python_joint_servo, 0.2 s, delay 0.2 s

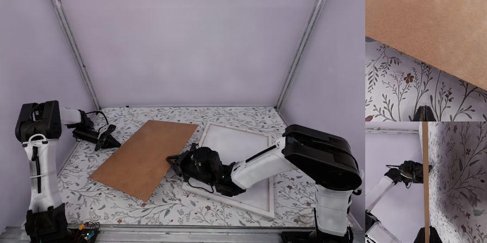R joints 66 113 52 46 10 91, 239 70 119, 55 80 -24, -11 -22 -97, 2. L joints 12 136 93 -64 58 108, 403 340 24, 2 -86 -50, -100 -4 1, 0. Camera -179 3 650, 77 2 -63, 2 -100 -2
right.servo_j([1.156, 1.965, 0.907, 0.802, 0.180, 1.594])
right.gripper.move(0.002)
left.servo_j([0.214, 2.377, 1.615, -1.110, 1.009, 1.893])
left.gripper.move(0.000)

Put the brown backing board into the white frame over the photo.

right.servo_j([1.157, 1.964, 0.908, 0.794, 0.178, 1.595])
right.gripper.move(0.000)
left.servo_j([0.212, 2.363, 1.610, -1.110, 1.005, 1.883])
